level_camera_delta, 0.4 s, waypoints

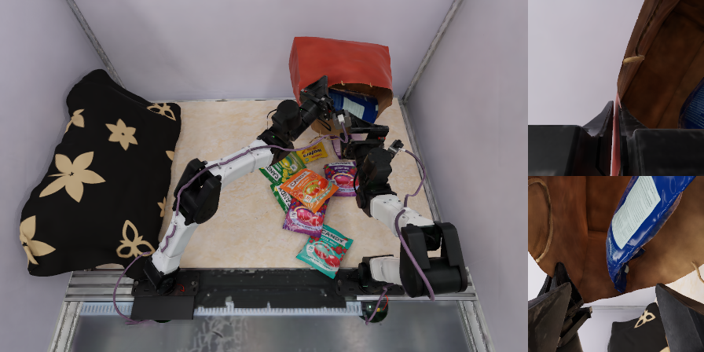R 227 707 570, 2 0 100, 0 100 0, 90. L 155 609 654, 70 -24 67, 35 94 -3, 4. Camera 957, -3 87 50, 100 3 0

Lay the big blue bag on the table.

R499507525506500505501 L499498499501499500496
